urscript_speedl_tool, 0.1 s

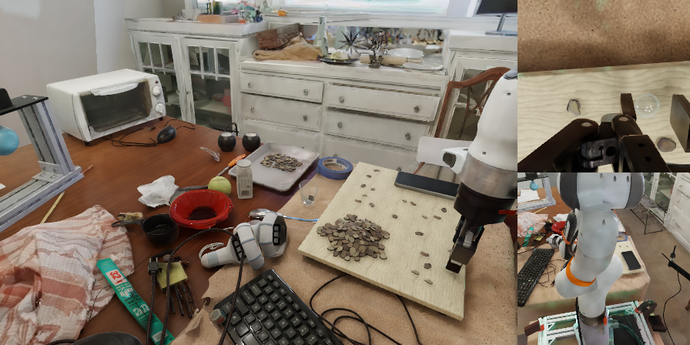R 367 432 407, 1 100 0, -60 1 -80, 31. Camera 501, 0 51 86, 100 0 0

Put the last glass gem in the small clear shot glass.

speedl(in_tool([-0.001, -0.001, 0.018, 0.00, 0.00, 0.00]), a=5)
rq_move(166)
